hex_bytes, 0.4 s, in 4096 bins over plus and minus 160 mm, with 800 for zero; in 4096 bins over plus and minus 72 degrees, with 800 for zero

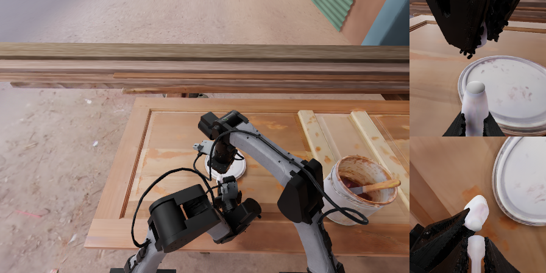R 57 669 416, -3 100 4, 52 -2 85, 15. L 60 738 404, -23 16 96, 97 1 23, 12. Camera 809, 0 76 65, 100 0 0

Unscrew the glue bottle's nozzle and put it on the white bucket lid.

83C8F38AD7FA81B867FFF80A80080680D802804FFF
